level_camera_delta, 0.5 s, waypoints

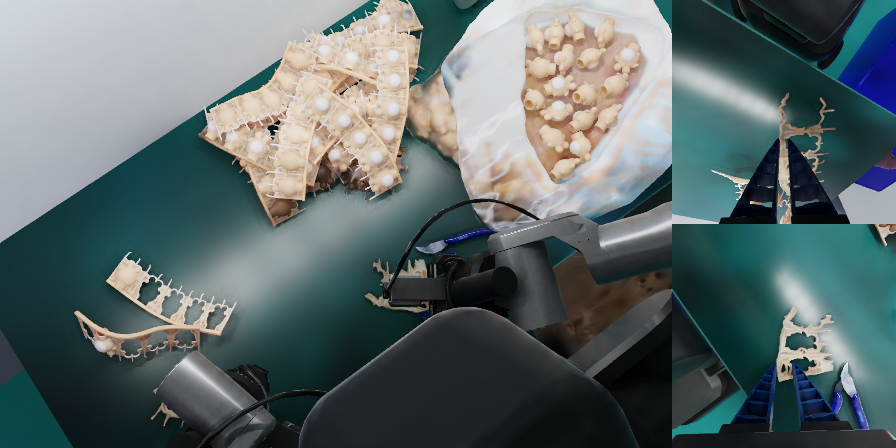R 134 1168 157, -35 94 -1, -2 0 100, 22. L -139 1129 3, -1 100 0, -43 0 -90, 10. Camera 1182, 0 97 24, 100 0 0

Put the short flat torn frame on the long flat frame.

R500500500500500500478 L528499544500424500490
